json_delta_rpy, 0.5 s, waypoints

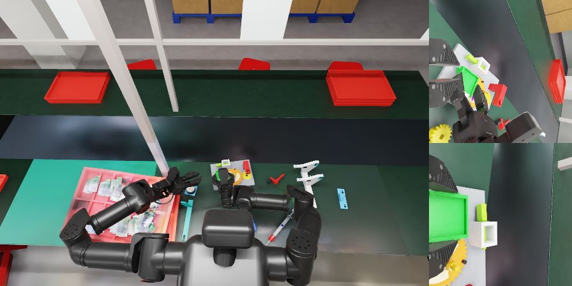R 487 12 53, 74 13 -66, 16 -99 -2, 70. L 421 137 174, 55 -65 -53, -77 -64 0, 19. Camera -89 12 1319, 53 3 -85, 3 -100 -2

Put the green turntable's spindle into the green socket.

{"right": {"position": {"x": -0.2, "y": 0.4, "z": -12.4}, "rotation": {"roll": -0.1, "pitch": 0.1, "yaw": -0.1}, "grip": 0.28}, "left": {"position": {"x": -0.1, "y": 0.1, "z": -0.3}}}
